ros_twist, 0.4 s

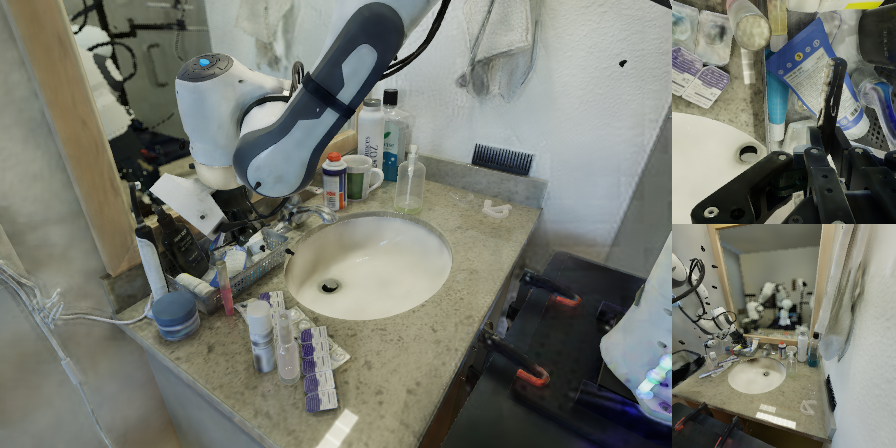R 655 222 105, 26 -20 -95, 97 5 25, 13. Camera 119 578 507, 55 -66 -52, -77 -64 -1

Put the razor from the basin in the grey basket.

twist: {linear: {x: -0.001, y: 0.001, z: 0.000}, angular: {x: 0.00, y: -0.01, z: 0.00}}
gripper: {position: 0.000}
